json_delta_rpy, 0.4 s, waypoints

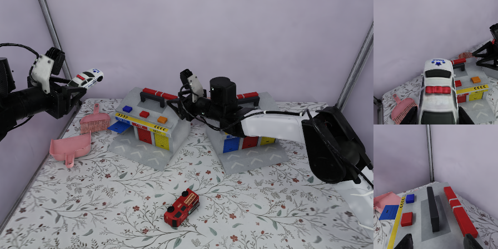R 513 93 194, 57 81 -12, 82 -57 -1, 50. L 371 337 322, 86 -46 -24, -51 -84 -19, 39. Camera -173 39 657, 77 2 -64, 2 -100 -1

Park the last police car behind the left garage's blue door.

{"right": {"grip": 0.52}, "left": {"position": {"x": -15.9, "y": 23.1, "z": -187.9}, "rotation": {"roll": 4.3, "pitch": 24.1, "yaw": 11.4}, "grip": 0.00}}
